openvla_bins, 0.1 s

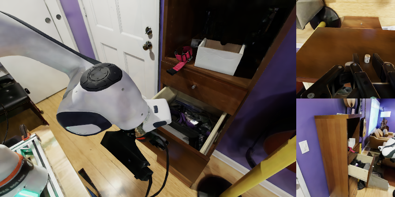R 27 156 504, 31 57 76, -74 -36 57, 29. Camera 318, -3 -72 -70

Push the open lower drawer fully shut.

134 125 132 127 128 128 87
